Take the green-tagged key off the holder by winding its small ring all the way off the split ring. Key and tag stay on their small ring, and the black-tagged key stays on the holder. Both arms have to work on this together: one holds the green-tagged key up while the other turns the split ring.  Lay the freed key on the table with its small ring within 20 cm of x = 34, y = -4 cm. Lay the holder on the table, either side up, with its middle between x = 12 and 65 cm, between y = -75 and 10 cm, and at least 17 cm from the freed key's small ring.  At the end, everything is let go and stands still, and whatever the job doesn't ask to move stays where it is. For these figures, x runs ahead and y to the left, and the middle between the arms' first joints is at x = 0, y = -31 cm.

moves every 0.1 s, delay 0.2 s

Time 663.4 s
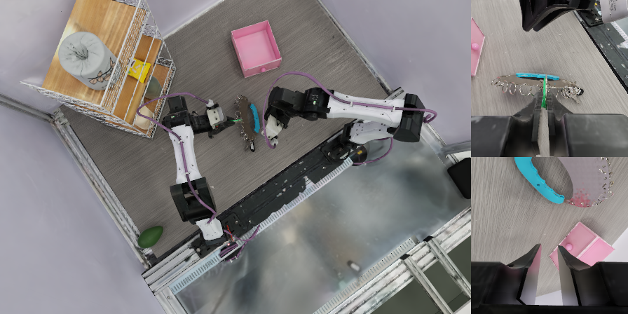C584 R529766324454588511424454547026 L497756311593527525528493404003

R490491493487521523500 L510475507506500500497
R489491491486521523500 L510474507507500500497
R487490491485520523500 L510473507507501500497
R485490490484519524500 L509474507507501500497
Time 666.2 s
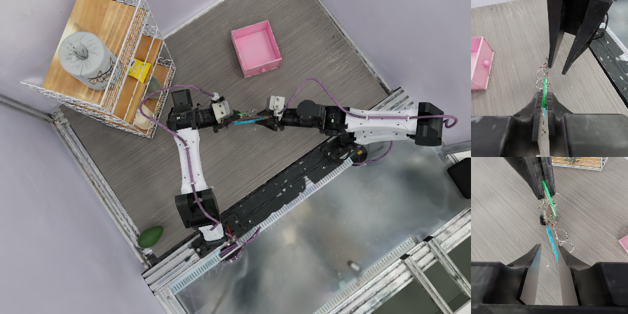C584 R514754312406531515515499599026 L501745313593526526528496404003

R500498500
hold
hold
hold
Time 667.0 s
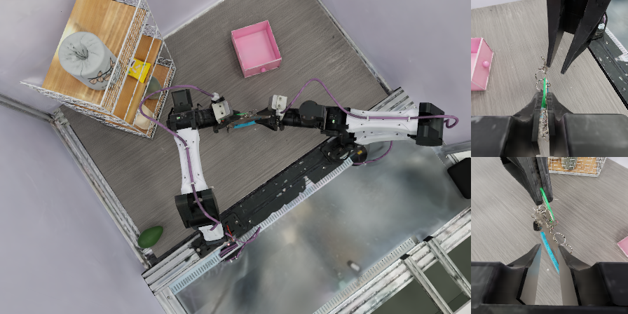C584 R514752312405527516517499599026 L501745313593526526528496404003

hold
hold
hold
hold
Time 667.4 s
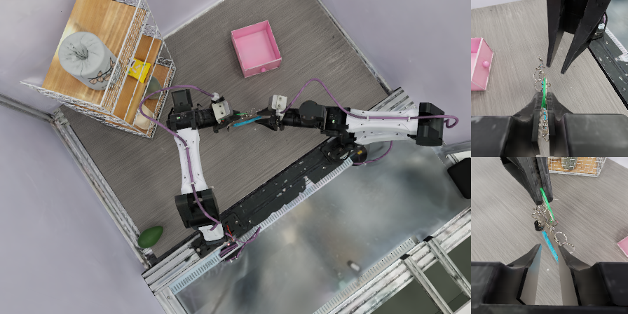C584 R514752312405527516517499599026 L501745313593526526528496404003

hold
hold
hold
hold
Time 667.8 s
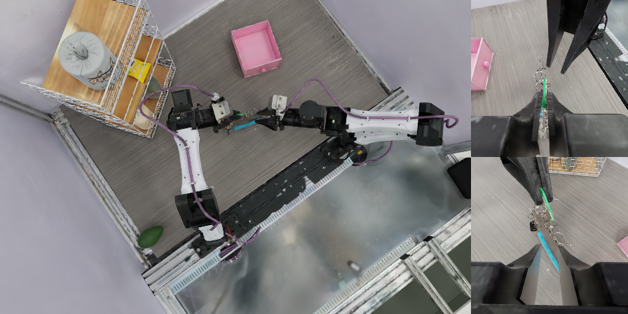C584 R514752312405527516517499599026 L501745313593526526528496404003

hold
hold
hold
hold
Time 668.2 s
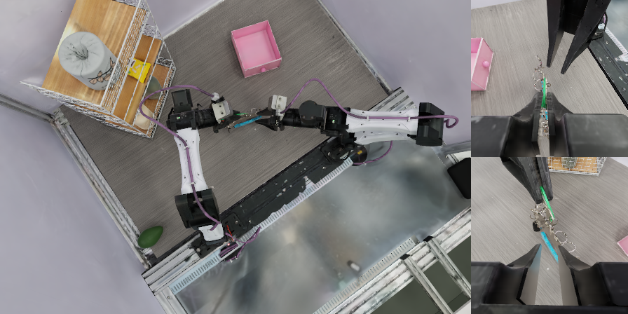C584 R514752312405528516517499599026 L501745313593526526528496404003

hold
hold
hold
hold
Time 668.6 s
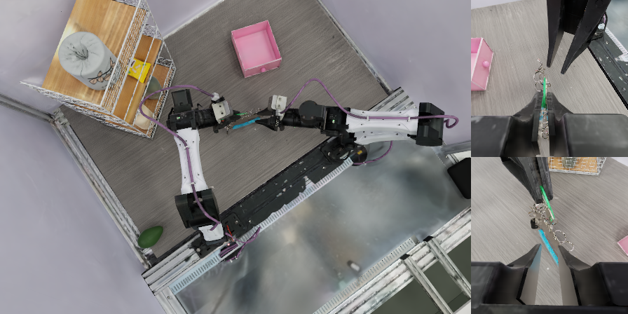C584 R514752312405528516517499599026 L501745313593526526528496404003

hold
hold
hold
hold
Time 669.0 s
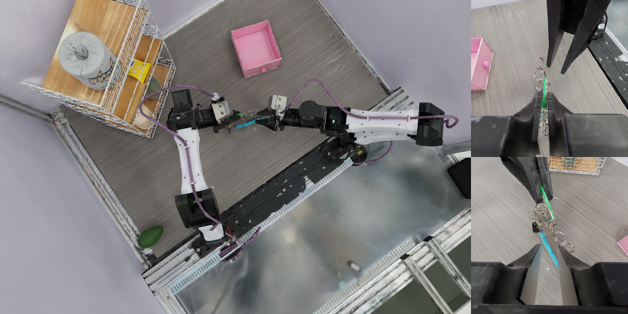C584 R514752312405528516517499599026 L501745313593526526528496404003

hold
hold
hold
hold
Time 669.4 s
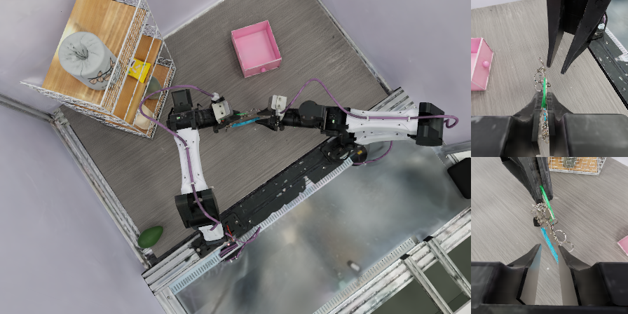C584 R514752312405528516517499599026 L501745313593526526528496404003

R499498500
hold
R499498500
R499498500
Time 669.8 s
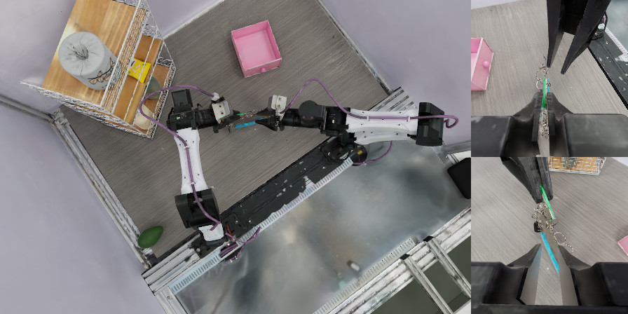C584 R514752312405528516517499599026 L501745313593526526528496404003

R499498500
hold
hold
hold
